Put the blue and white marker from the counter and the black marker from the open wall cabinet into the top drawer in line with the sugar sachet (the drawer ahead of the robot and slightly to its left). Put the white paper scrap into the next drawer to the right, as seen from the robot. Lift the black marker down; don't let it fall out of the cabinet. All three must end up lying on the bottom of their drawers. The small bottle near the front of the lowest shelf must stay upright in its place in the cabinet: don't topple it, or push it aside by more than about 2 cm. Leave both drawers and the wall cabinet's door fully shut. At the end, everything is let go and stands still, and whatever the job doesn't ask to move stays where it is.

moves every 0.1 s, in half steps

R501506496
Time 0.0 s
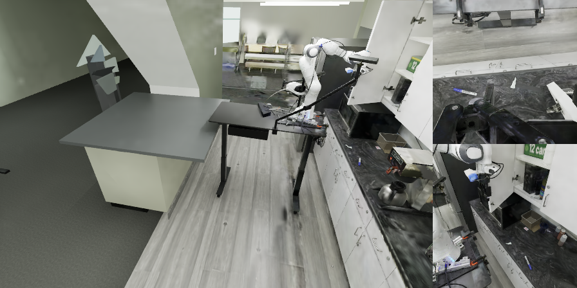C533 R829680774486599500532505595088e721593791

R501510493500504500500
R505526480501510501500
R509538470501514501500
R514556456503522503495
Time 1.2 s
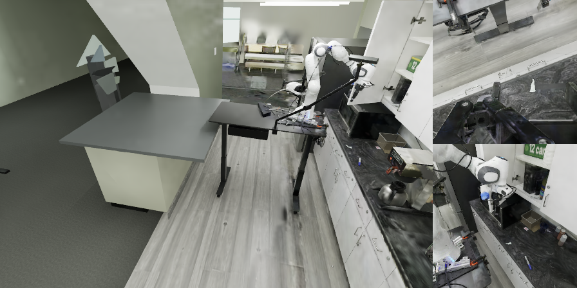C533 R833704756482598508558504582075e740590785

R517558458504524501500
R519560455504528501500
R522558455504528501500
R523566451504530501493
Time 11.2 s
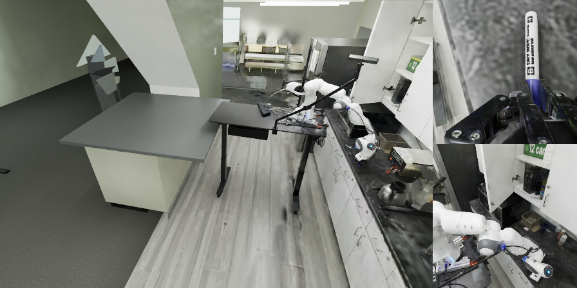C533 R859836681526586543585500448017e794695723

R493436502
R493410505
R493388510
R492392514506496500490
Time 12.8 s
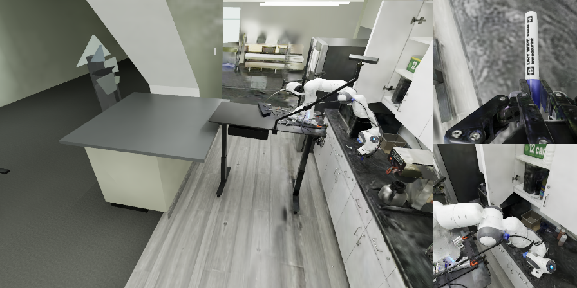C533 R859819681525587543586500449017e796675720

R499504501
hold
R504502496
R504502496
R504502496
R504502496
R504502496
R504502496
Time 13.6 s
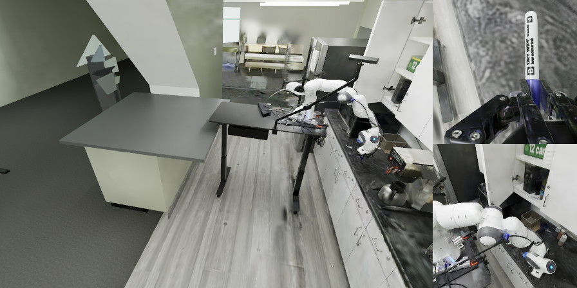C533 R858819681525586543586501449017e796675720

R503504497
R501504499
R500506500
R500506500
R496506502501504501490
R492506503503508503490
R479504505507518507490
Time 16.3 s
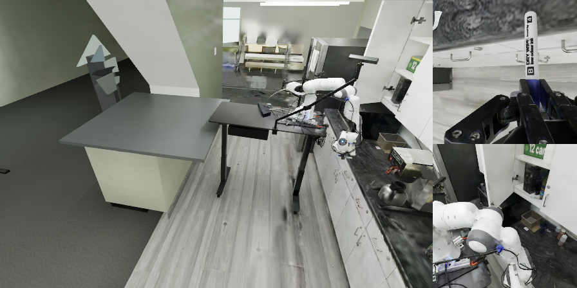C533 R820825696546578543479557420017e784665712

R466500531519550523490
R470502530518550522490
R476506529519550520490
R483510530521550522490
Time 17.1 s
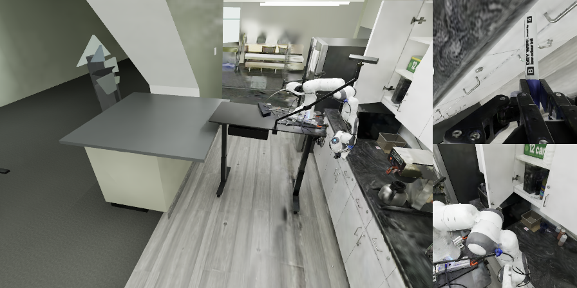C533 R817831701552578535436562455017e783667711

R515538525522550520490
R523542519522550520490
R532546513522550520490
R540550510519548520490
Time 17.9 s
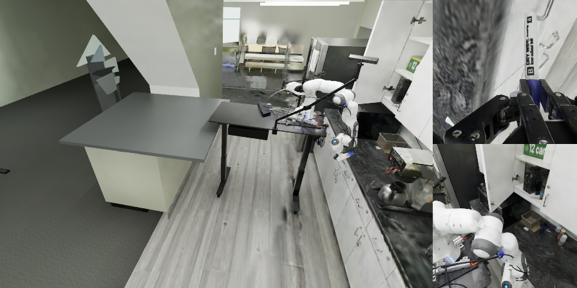C533 R828842704555579527417556501017e786678713

R524530506509520514490
R520526505506516511490
R516522504505514513490
R516520504503514511490
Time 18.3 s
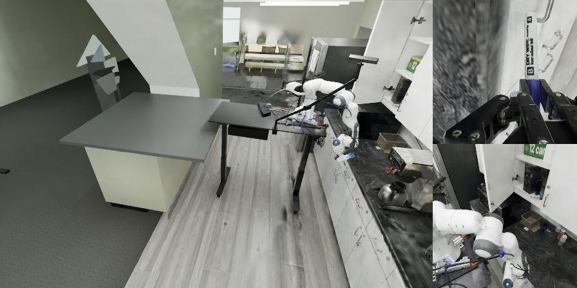C533 R831845704554580526416554510017e788681715

R514520505503514511490
R513518507505512510490
R512518508505512510490
R513518507503510511490
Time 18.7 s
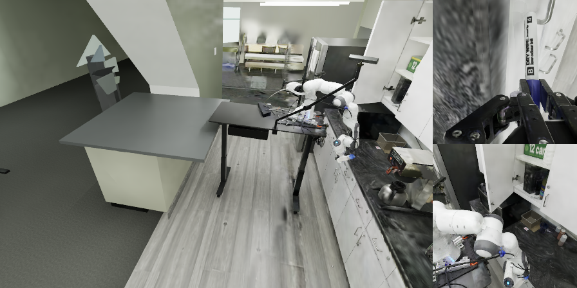C533 R834846704554580525416552516017e789683715

R509516508502508510490
R505512507500506508490
R500510508500504508490
R499508507499504507490
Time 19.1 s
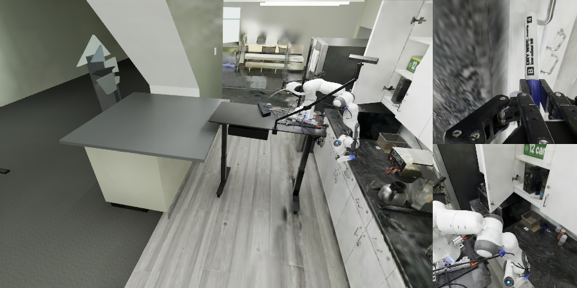C533 R835847704554580524416551518017e789684716

R497506506499502507490
R497506506499502507490
R499504507
R500502506
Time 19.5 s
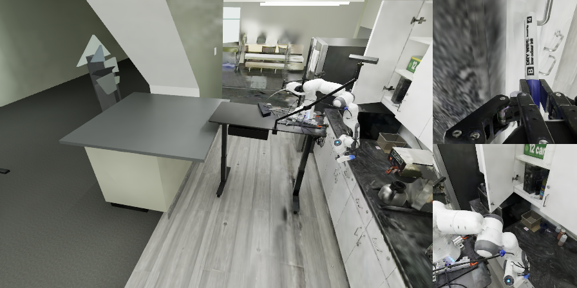C533 R835848704552582523415549518017e789684716

R499500504
hold
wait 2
R498502496
R498506493
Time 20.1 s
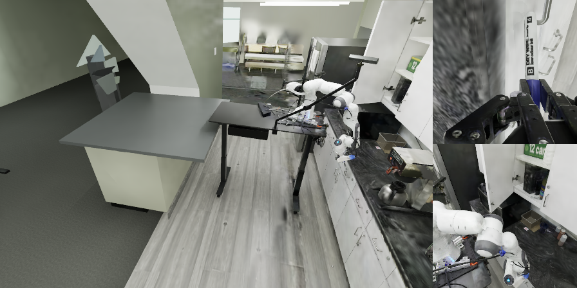C533 R835848704552582523415549519017e789685716

R498518482
R497528470
R494540462
R493548458
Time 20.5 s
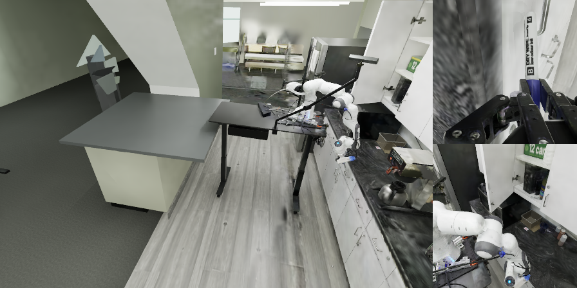C533 R834851700551583522414548519017e789688717

R494548462
R497546468
R499536477
R499526486504496498490
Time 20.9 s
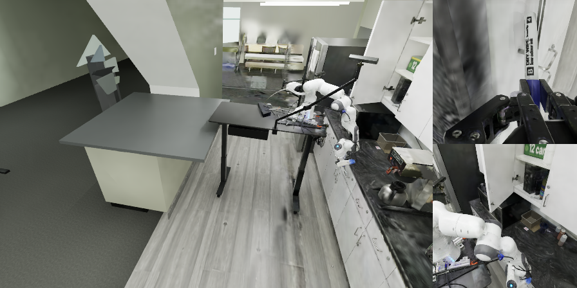C533 R833856696552583521415548520017e788694718

R486518495504496504490
R472512501505494507490
R441510508506494514490
R413512515508496518490
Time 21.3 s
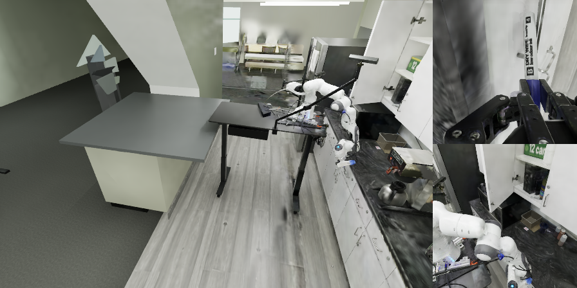C533 R832857695550584522414547519017e788695718

R386512520508496521490
R367510527508498524490
R372506526509498522490
R368504528508498521490
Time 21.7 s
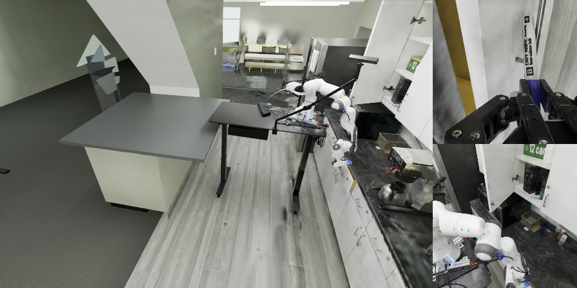C533 R823859696545586524411541520017e788694718

R365502528508498521490
R378502526508498518490
R372502526506498517490
R369500526505496518490
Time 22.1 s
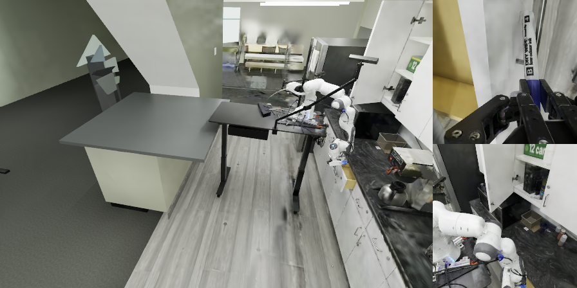C533 R809859699539589526408534522017e787692716

R385500524503496514490
R392492528503494514490
R401486531503494514490
R428466540504494517490
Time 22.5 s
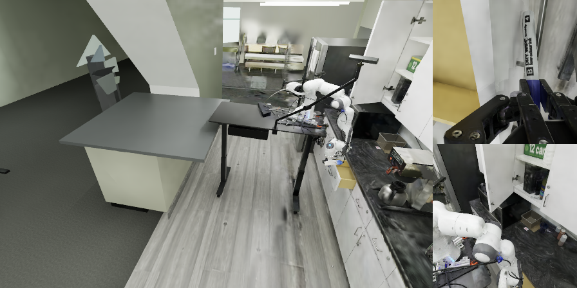C533 R799860701534590527407528522017e786691715

R453446551505494518490
R477418560507494522490
R496394567507494528490
R505374565504494534490
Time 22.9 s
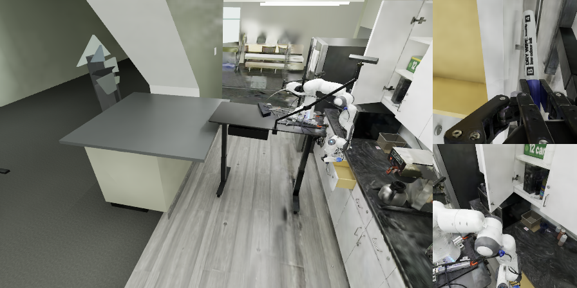C533 R794853708523593528404517522017e791683718

R508360562504494537490
R517354564501492534490
R520352567500490533490
R526374575499490521490
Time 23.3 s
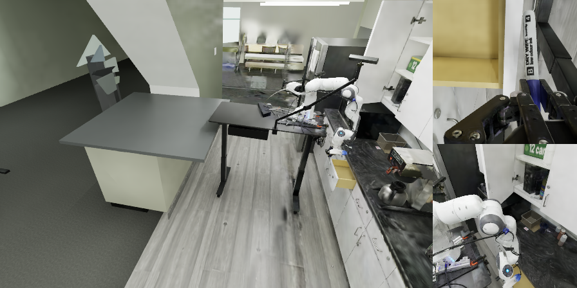C533 R800837716506596527402501518017e804667728

R529398581499492513490
R530420579500492506490e538420571
R539446579501494496490e523444549
R546466577501496490490
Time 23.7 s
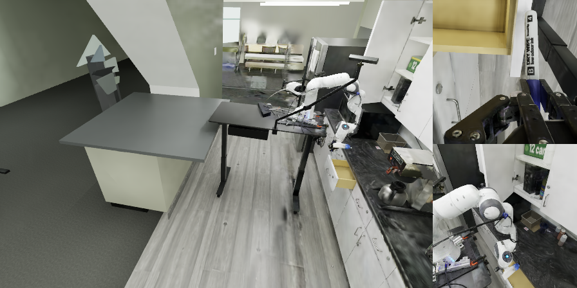C533 R807829727502596526401498515017e811658739

R549480580501494484490
R533484558502494486490
R535492554502494483490
R540498554502494480490
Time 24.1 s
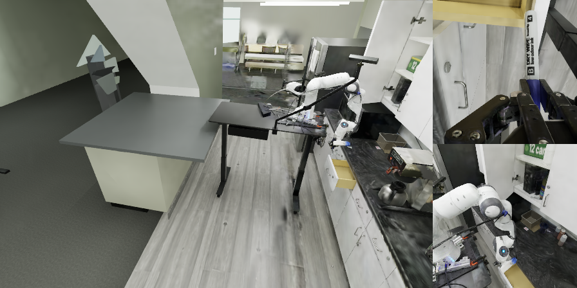C533 R814829738507596527401503513017e813658741

R551506560500494476490
R543506548501494479490
R547516549502494477490
R550524552503494476490
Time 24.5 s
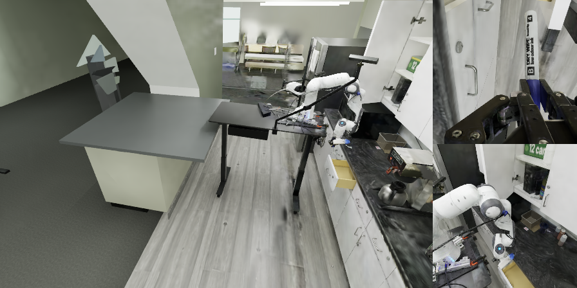C533 R820829747515595528401512512017e813659742

R558532561505494474490
R549528550503494479490
R550530555505494477490
R555530559505494474490
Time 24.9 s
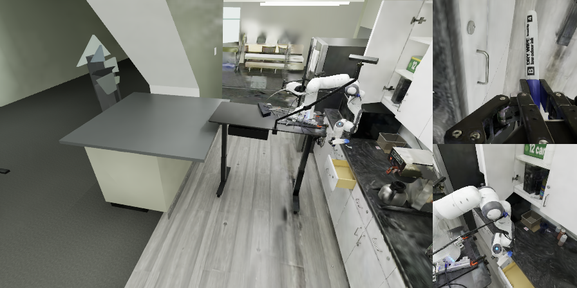C533 R827833756523592531403521511017e815663744

R562532565506494473490
R550528552502496477490
R550528555503496479490
R553528560505496477490
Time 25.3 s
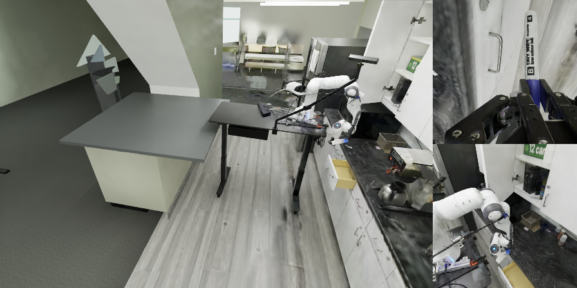C533 R833837766532589534405529511017e817668746

R561528567507496474490
R549524550505496477490
R547522555506498479490
R549522559508498480490
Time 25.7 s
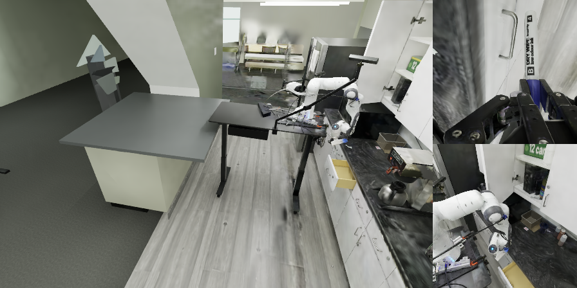C533 R840840775539584538408537512017e818673748

R553520563509498478490
R552516564509498481490
R548514560508500483490
R542510552508500483490
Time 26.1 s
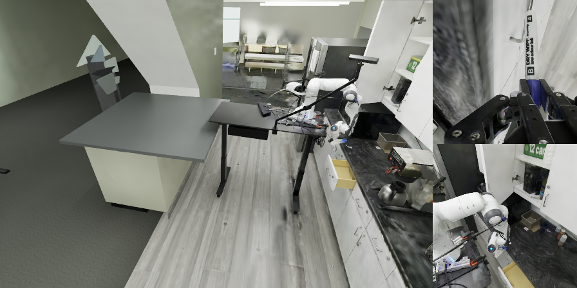C533 R846842786544579544410542515017e818677750

R534508537505500486490
R529506527505500488490
R526502522504500490490
R525500520504500490490
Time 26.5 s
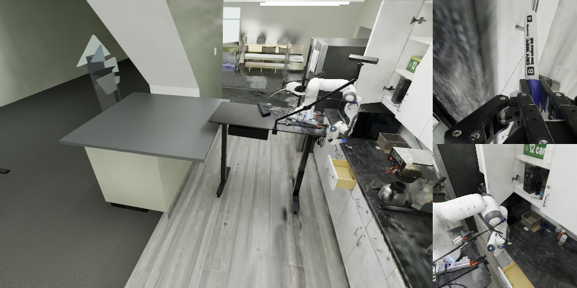C533 R848843791546576546412544517017e818680751

R523498519504500490490
R522498518504500490490
R519498515502500491490
R519498515504500493490
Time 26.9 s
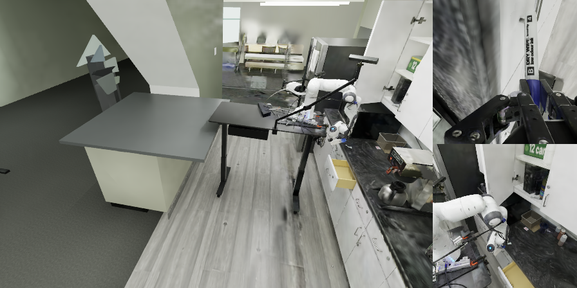C533 R850843793547575547412544518017e818681751

R519498515504500493490
R519498512504500493490
R516498509504500493490
R513498504503500494490e505502510
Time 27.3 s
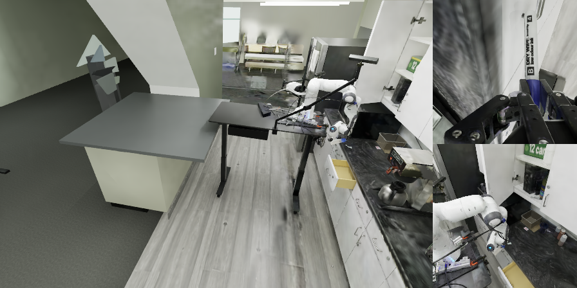C533 R851843795548574548413545518017e818682751

R511498502503500494490e505500510
R510498501
R508498500
R506500497
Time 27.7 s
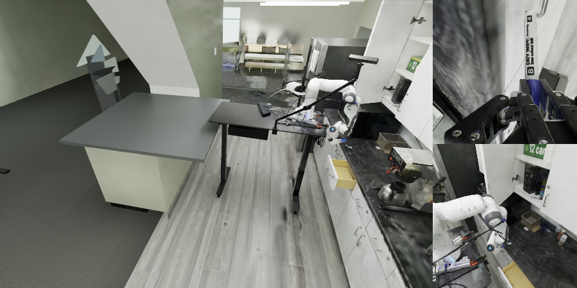C533 R852843796549572548413546519017e819682752

R504500496
hold
hold
hold
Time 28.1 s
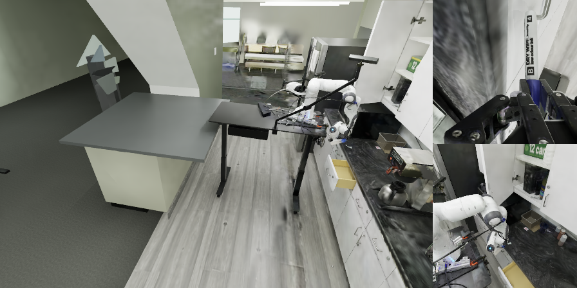C533 R852843795550572548414547519017e819682752

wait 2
R500504500
R503508497
R505522491
R507534487
R502548483
R499556480
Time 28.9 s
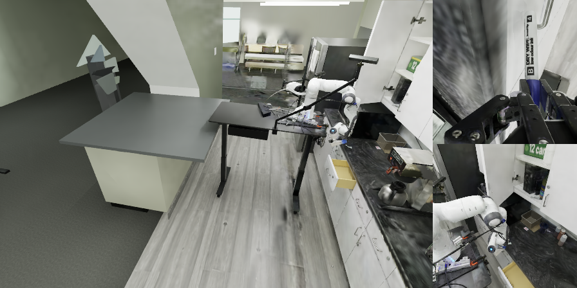C533 R853847793550572548414547519017e818685753

R496558480
R496554480e494550516
R497544486e497540519
R497532492
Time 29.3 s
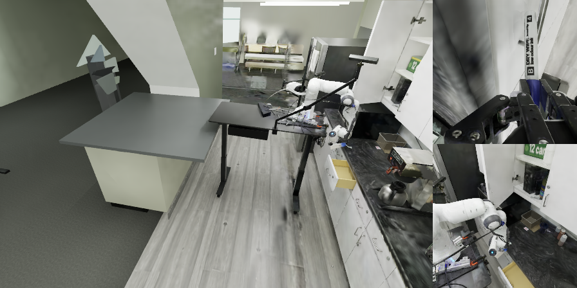C533 R852853790550572548414547520017e818691754

R489520500503496506490
R479510505503498511490
R452508510505498518490
R426508516504498525490
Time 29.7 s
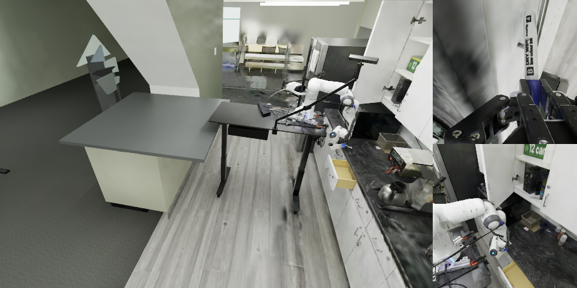C533 R853855790549572549413545521017e818692755

R395508520505496530490
R371508525504496534490
R375506523504496531490e508486512
R366506524501496531490e508486512
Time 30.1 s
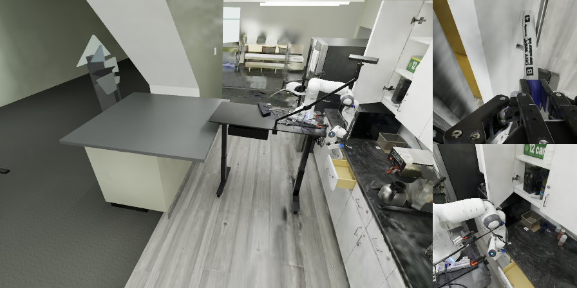C533 R843855792543574551410537522017e818692756

R362506523501496531490
R380504518501496525490
R376502516501496525490
R375502518501498525490
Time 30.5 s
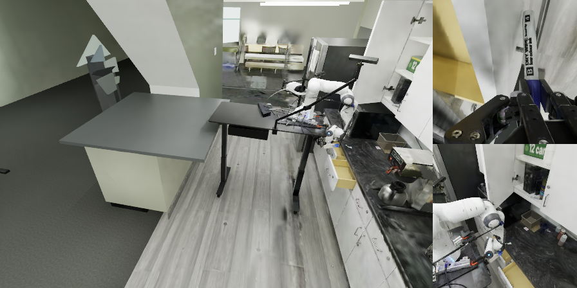C533 R830856795536577553407529522017e818691757

R389500514501498523490
R390496516501498523490
R392494517501498523490
R412480522500498524490e509480511
